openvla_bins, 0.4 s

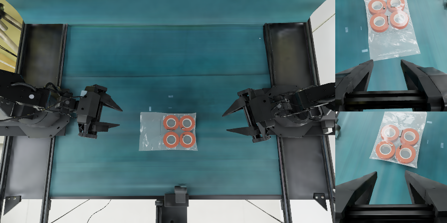R 187 33 624, -72 30 62, -23 -95 20, 41. L -156 18 630, 74 24 63, -14 97 -20, 41. Camera 781, 0 -20 -98

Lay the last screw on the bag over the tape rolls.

done
